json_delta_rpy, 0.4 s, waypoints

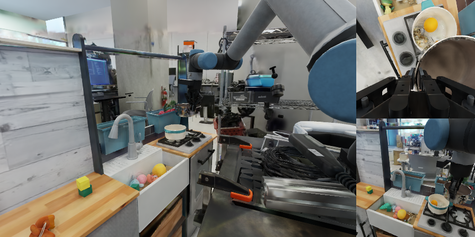R 589 -446 205, 7 -3 -100, 90 -42 7, 7. Camera 260 453 373, 41 -88 -23, -91 -42 0

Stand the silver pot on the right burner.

{"arm": {"position": {"x": 6.5, "y": -82.4, "z": -95.7}, "rotation": {"roll": 0.0, "pitch": 0.1, "yaw": 5.1}, "grip": 0.00}}
